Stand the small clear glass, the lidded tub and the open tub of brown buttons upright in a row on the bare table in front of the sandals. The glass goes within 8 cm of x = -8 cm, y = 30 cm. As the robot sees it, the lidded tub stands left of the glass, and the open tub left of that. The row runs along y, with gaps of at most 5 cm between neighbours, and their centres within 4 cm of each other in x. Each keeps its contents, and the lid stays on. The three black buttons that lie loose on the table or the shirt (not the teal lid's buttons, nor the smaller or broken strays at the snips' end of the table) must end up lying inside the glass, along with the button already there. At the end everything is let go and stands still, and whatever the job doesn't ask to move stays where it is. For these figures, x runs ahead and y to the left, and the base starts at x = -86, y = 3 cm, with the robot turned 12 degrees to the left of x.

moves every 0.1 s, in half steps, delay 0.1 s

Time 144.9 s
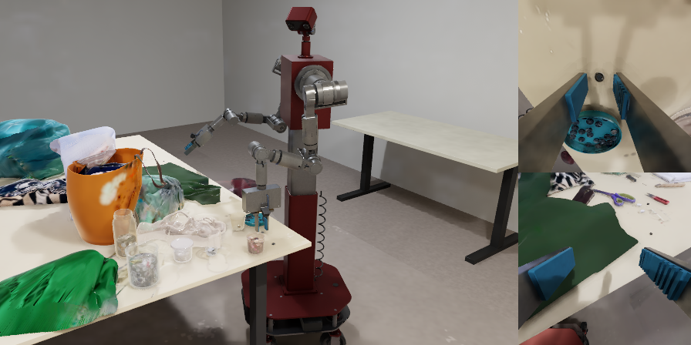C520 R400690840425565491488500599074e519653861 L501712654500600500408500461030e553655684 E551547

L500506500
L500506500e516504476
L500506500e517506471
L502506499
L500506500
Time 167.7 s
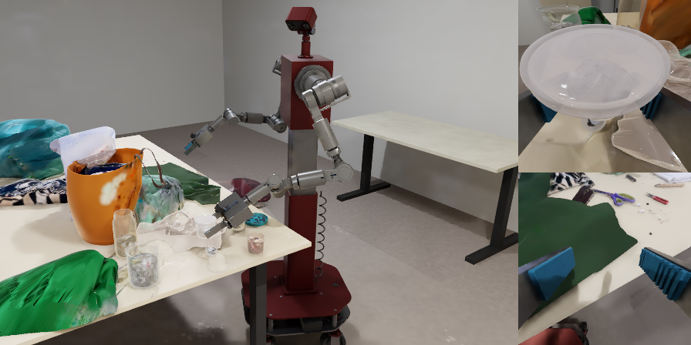C520 R400690840425565491488500599074e519653861 L451693614419549468463500593065e576649645 E551547

hold
hold
hold
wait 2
L513508513e513502513
L545526545501504502500e547504553
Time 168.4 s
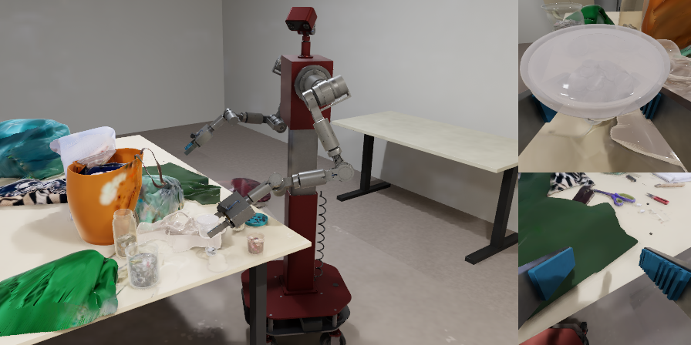C520 R400690840425565491488500599074e519653861 L452693615420549467462500592065e579649650 E551547

L584540577502508503500e585500598
L617542592501508502500e605482626
L629536589499508498500e601464631
L618530575499506494500e579456616
L579520547499504494500e548466574
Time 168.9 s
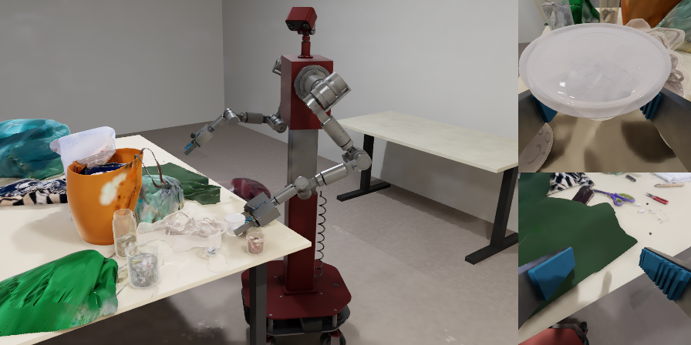C520 R400690840425565491488500599074e519653861 L477702636417549473469500595065e598646673 E551547

L532508518e518486529
L507500503
hold
hold
hold
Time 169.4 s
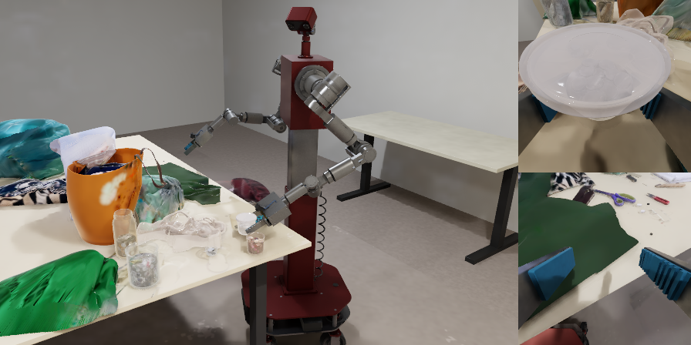C520 R400690840425565491488500599074e519653861 L485703640418550474470501595065e604642683 E551547

L499512498
L499522498
L500522500
L500522500
L500524500
L500524500
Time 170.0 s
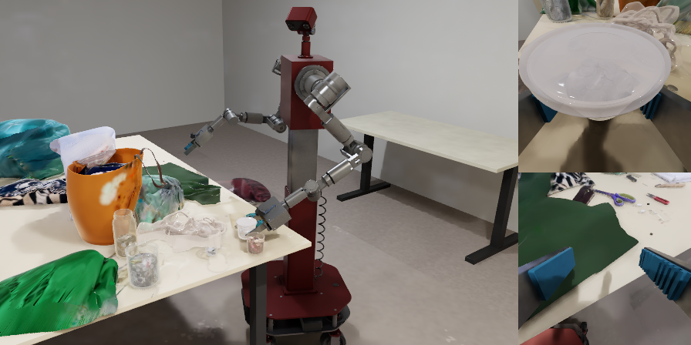C520 R400690840425565491488500599074e519653861 L485709640418550474470501595066e601644687 E551547

L499516498
L497508499
L498506501500500500514
L500504500500500500509
L519490505
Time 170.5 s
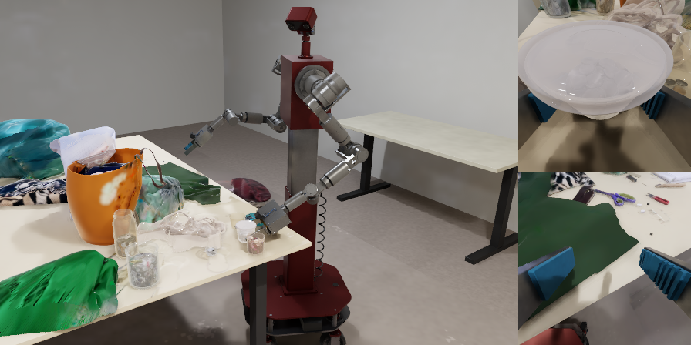C520 R400690840425565491488500599074e519653861 L485712640417550474470501595072e599644690 E551547

L535476511
L553466517
L568460522
L523444530501484494500
L473428540506468491500
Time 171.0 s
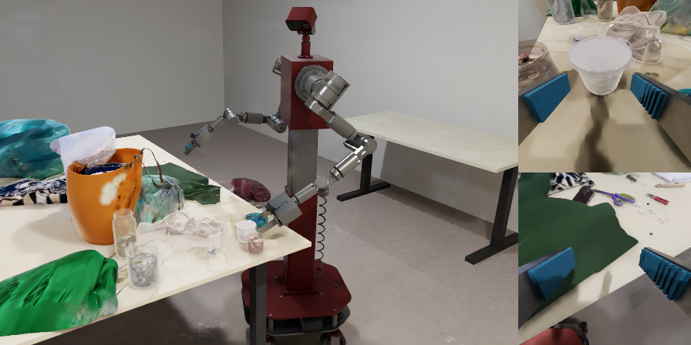C520 R400690840425565491488500599074e519653861 L495703644419551472468501595074e606637695 E551547

L447426552509466492500
L441438557508466490500
L436438561509464492460
L435440562509464492460e391568492
L433440563507466493479e360572479
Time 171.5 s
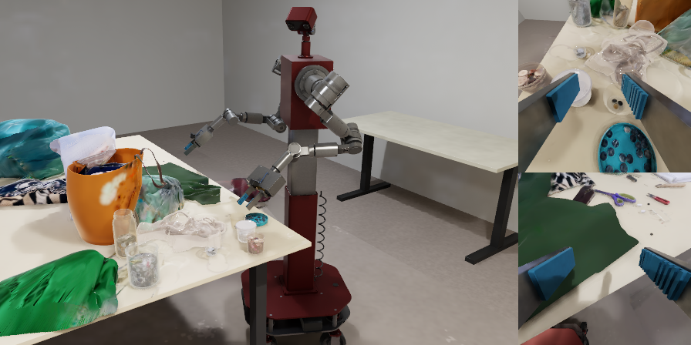C520 R400690839425565491488500599074e519653861 L482686658437560451438499578044e592642705 E551547

L430438562507466493492
L430440562507466493500
L432440561507466493500e285506471
L459462532502480496500e370496477
L484482505
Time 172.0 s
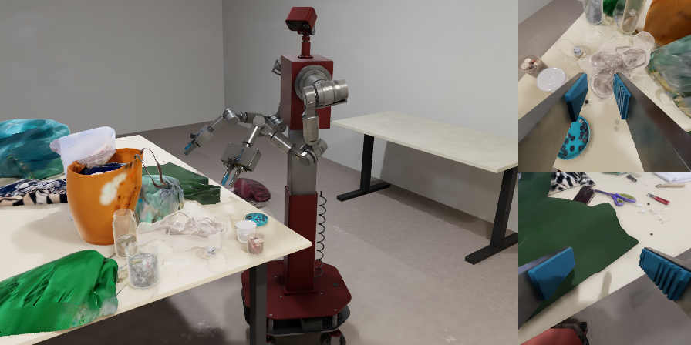C520 R400690840425565491488500599074e519653861 L465671674459568440417499556031e549652700 E551547

hold
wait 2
B503496501
B506492501
B508488501
B510485501
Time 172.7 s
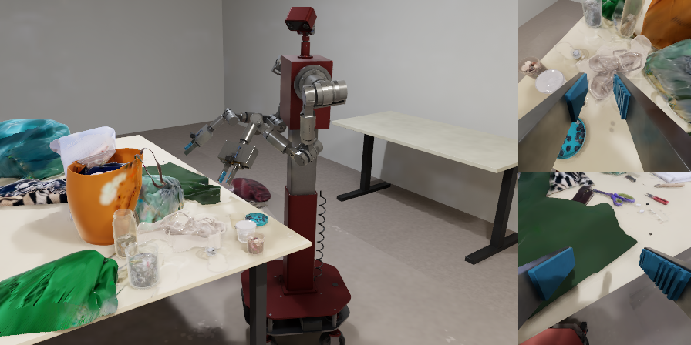C520 R399690841425565491488500599074e518653862 L463670676459568439416499555031e543652701 E551547

B511485502
B511485502
B511486502
B511486502
B510486501
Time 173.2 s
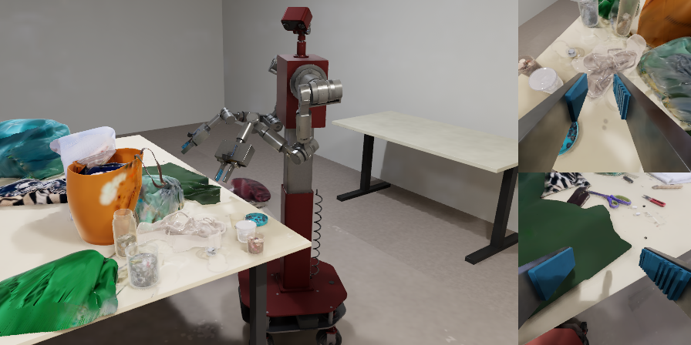C520 R394690845425565491487500599074e513653867 L459670680459568439416499555031e540652706 E551547

B510485501
B510485502
B511485502
B511486502
B511486502
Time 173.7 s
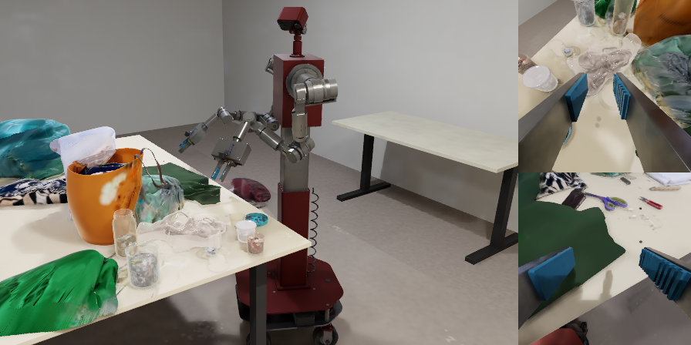C520 R390690849425565490487500599074e509653872 L456670684460568438416499554031e536652710 E551547

B511486502
B511485501
B511485501
B511485502
B510485502
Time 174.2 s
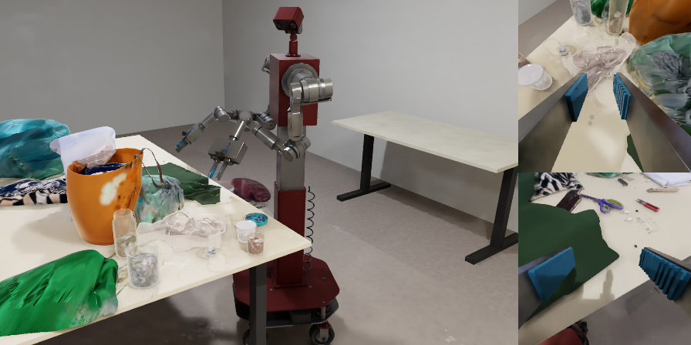C520 R385690854425565490487500599074e504653876 L452670689460568438416499554031e532652715 E551547

B510486502
B510486502
B511486502
B511486501
B511485501
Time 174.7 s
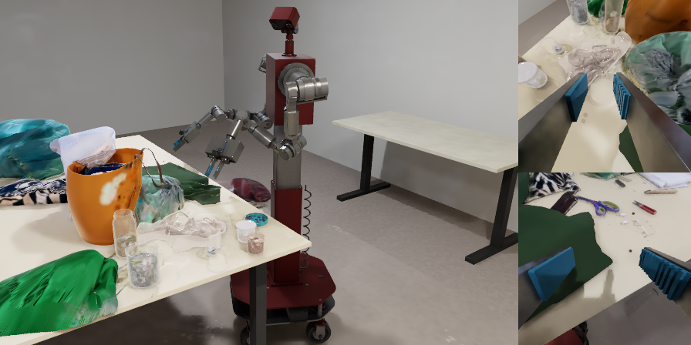C520 R382690857425565490486500599074e500653880 L449670693460568438416499554031e529652719 E551547

B511485502
B510485502
B510485502
B510486502
B511486501
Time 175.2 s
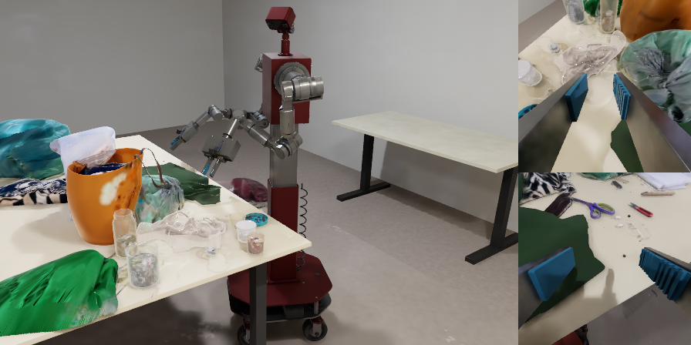C520 R377690861425565489486500599074e496653885 L445670697460568438415499553031e525652724 E551547

B511486501
B511486502
B511485502
B511485502
B511485502
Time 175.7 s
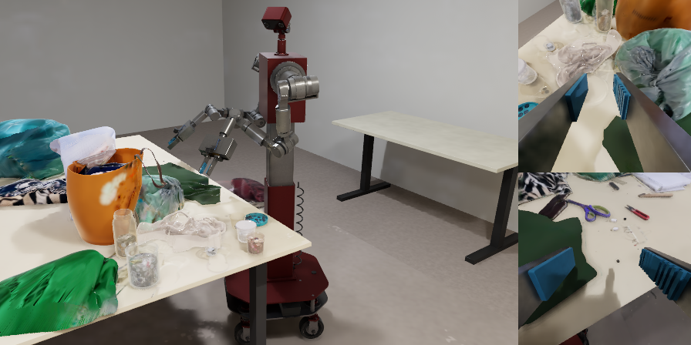C520 R373690865425565489485500599074e491653889 L441670701461568438415499553031e521652728 E551547

B511485502
B510486501
B510486501
B510486502
B511486502
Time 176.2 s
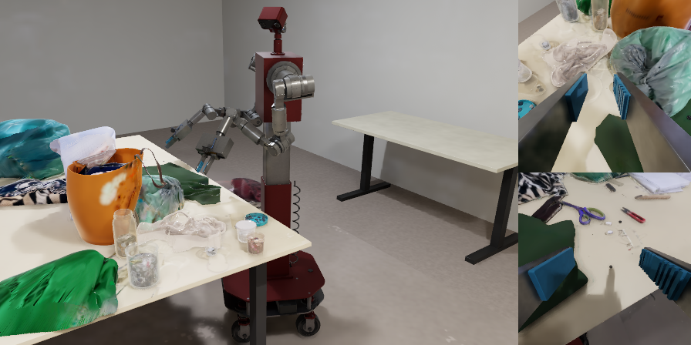C520 R368690869425565489485500599074e487653894 L437670706461568438415499553031e517652733 E551547

B511485502
B511485502
B511485502
B511485502
B511486501
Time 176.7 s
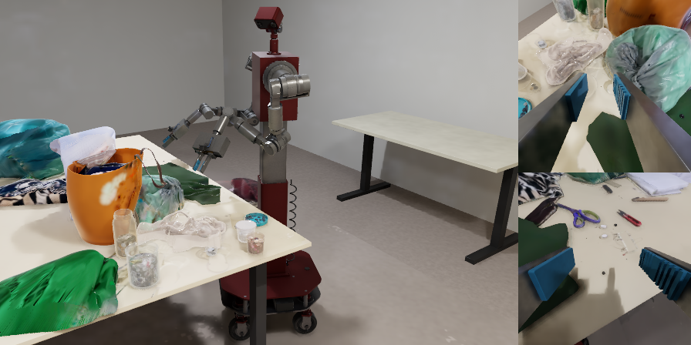C520 R363690873425565488485500599074e481653899 L433670710461568437415499552031e512652738 E551547

B510486501
B510486501
B510486502
B511485502
B511485502
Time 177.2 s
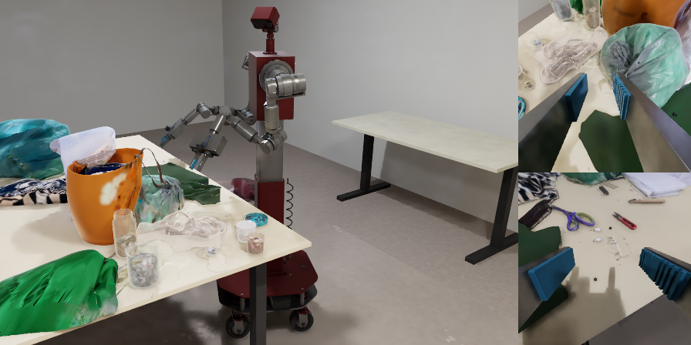C520 R359690877425565488484500599074e477653903 L429670714461568437414499552031e508652743 E551547

B511485502
B511485501
B511486502
B510486502
B510486502
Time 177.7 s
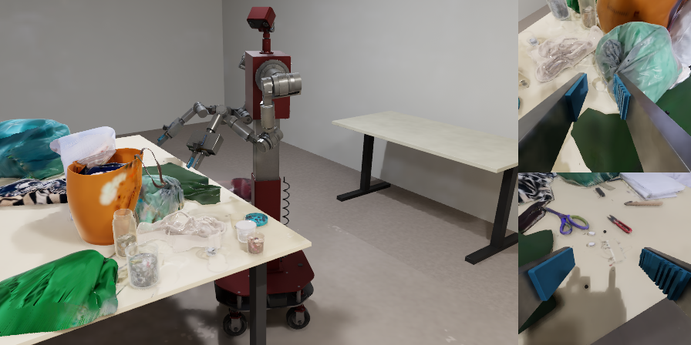C520 R354690881425565488484500599074e473653907 L426670718462568437414499551031e505652747 E551547

B510485502
B511485501
B511485501
B511485502
B511486502
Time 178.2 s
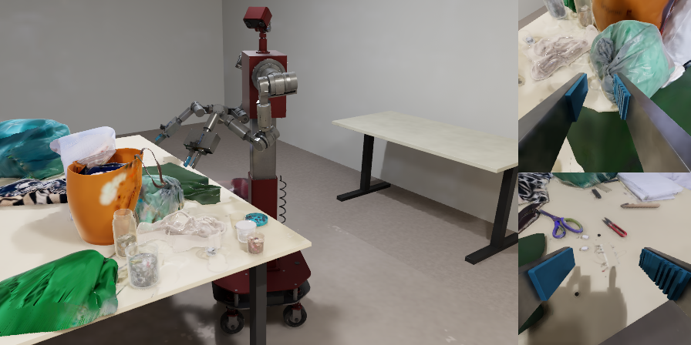C520 R350690885425565488483500599074e468653911 L422670722462568437414499551031e501652751 E551547

B511486502
B511486502
B510485502
B510485501
B510485501
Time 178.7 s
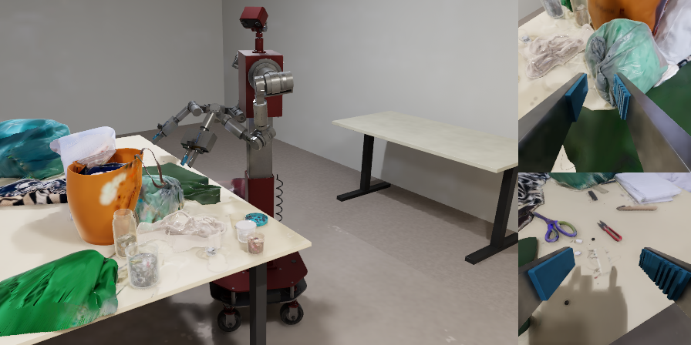C520 R345690889425565487483500599074e463653916 L418670727462568437414499551031e497652756 E551547

B508490501
B505494501
hold
hold
hold
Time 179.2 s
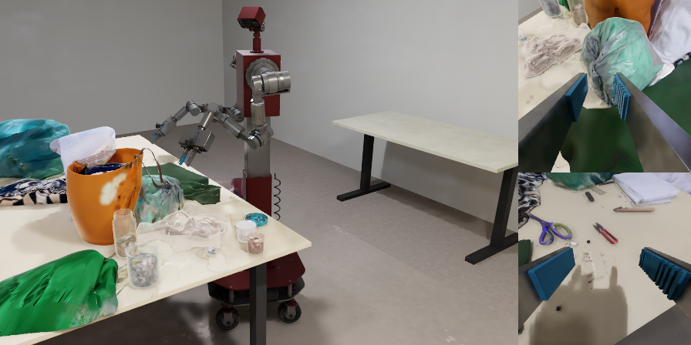C520 R343690891425565487483500599074e461653918 L416670729462568437414499551031e494652758 E551547

hold
L496502502499504498500e499500498
L487508509499510494500e493500495
L471514518498520488500e482498492
L458520528496530484500e475498488
L449526535493536479500e467496486
L443532538492542473500e459492484
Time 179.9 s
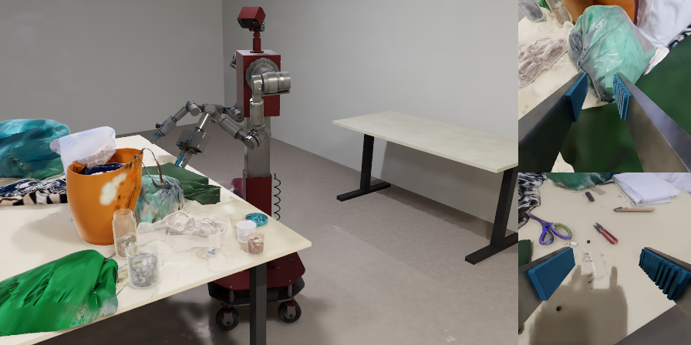C520 R343690891425565487483500598074e460653918 L407675735459571443428513568031e489651756 E551547

L441540542492548470500e455490481
L441544542491552466500e452486479
L445548542491554464500e445482475
L452552538492554461500e444478474
L460554531492554461500e443474475
